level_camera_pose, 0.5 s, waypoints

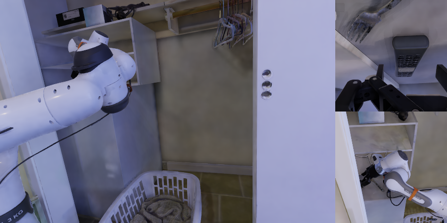R -531 -23 1019, -64 67 36, -51 -2 -86, 77. Camera 835, -2 20 98, 99 10 0
R367494505436567536449498414077

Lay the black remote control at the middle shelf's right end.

R365490503433567532457500410077
